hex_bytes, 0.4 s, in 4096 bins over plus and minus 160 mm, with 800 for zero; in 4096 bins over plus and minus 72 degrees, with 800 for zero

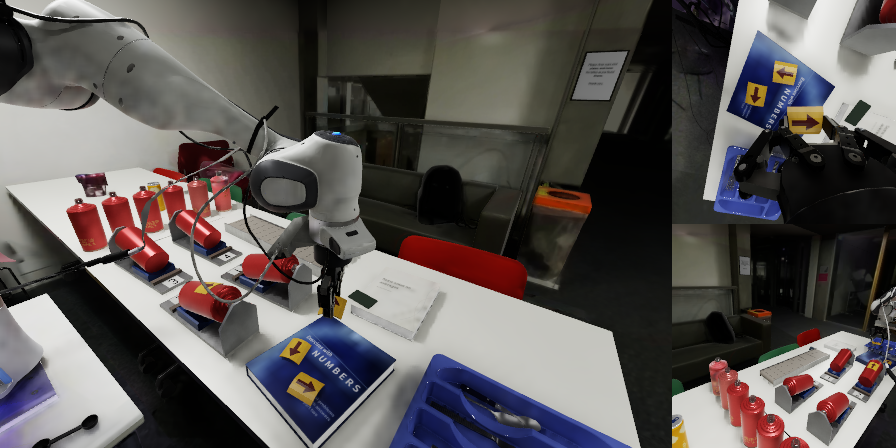R 1 397 469, 0 100 6, 24 -5 97, 57. Camera 570, 1 41 91, 100 -2 0

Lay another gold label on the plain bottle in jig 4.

D2ABA67EF7B38186AED06
